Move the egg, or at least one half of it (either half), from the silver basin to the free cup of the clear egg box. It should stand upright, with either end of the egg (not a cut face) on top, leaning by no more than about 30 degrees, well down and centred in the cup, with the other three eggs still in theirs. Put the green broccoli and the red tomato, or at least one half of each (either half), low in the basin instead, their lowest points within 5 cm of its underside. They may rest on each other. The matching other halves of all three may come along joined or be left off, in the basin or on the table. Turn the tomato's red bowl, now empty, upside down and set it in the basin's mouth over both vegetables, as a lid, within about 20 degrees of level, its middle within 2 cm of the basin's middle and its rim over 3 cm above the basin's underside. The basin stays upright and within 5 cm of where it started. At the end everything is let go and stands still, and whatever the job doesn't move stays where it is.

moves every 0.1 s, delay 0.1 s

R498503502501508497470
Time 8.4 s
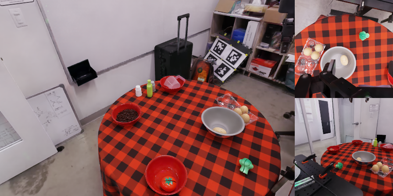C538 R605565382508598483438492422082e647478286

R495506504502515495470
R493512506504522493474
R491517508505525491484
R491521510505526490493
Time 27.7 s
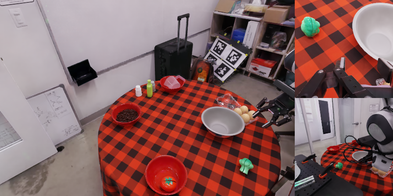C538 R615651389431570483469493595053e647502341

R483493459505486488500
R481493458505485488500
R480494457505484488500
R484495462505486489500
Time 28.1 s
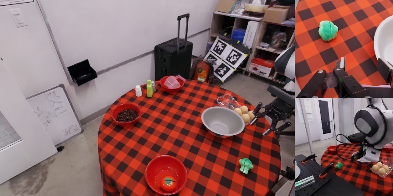C538 R609651377442578475454494588053e640497335

R484496463505486489500
R486497466505487489500
R487497469504489489500
R490497477503492491500
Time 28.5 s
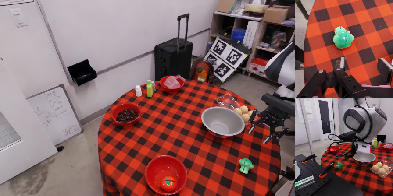C538 R603652366454584470439495579053e634493330

R492499482503494493500
R495501487502496494500
R497503489502497494500
R497503491502498495500
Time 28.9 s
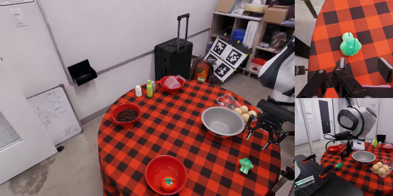C538 R600653361462587468432497574053e631492328

R496503492502498495500
R496503493501499495500
R496503494501499495500
R496504494501499496500
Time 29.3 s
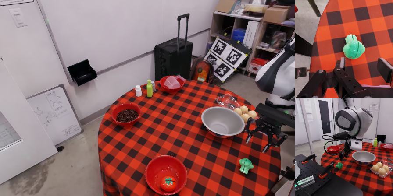C538 R599654358466588468429498571053e629492327

R498503496501500496500
R499503497501500497500
R500502499
hold
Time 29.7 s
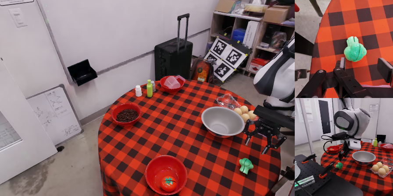C538 R598654357468589468428499569053e628492327

hold
hold
hold
hold
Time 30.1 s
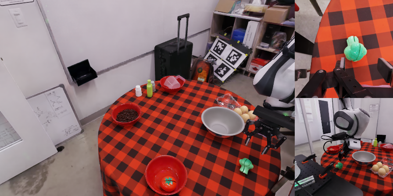C538 R598655357469590469428499569053e627492327

hold
hold
R502500501
R502500501
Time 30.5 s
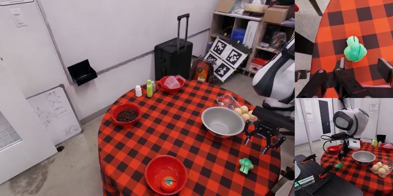C538 R598655357469590469429500570053e627492327

hold
hold
hold
hold
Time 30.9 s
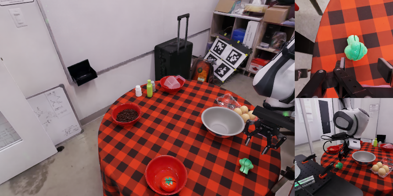C538 R598655357470590469429500570053e627492327

hold
R497512496500498500518
R494524493500496500518
R494524493500496500515
R492529493500495501506
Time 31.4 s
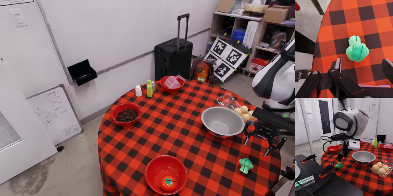C538 R598657355471590468428501569068e626493328

R490530496500496502500
R488530498501496502500
R490524500501498502500
R490521500501499503500
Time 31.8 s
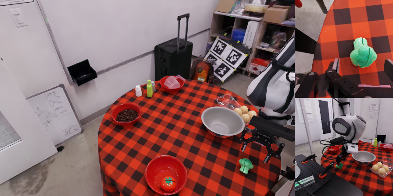C538 R598664353473590466425502566071e624497333

R490518500501499503500
R490516501501500503500
R491515501
R491515501
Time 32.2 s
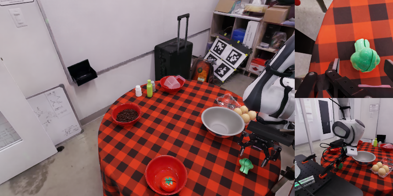C538 R596668351474590465424503565071e622501337

R491514501
R492514501
R492512502
R493510502501500503500
